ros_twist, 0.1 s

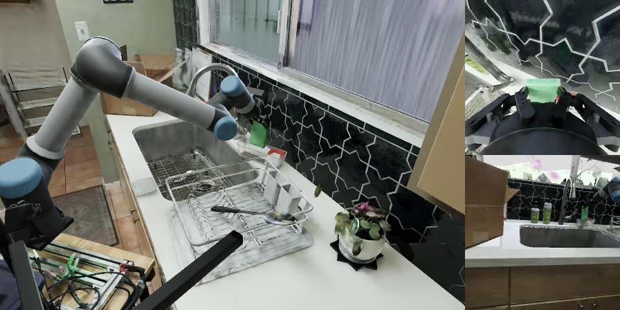R 652 -556 170, 63 -22 -75, -33 -94 0, 63. Camera -484 -805 703, 82 26 -51, 31 -95 0

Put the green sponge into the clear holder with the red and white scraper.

twist: {linear: {x: -0.002, y: -0.002, z: -0.039}, angular: {x: 0.00, y: 0.00, z: 0.00}}
gripper: {position: 0.023}
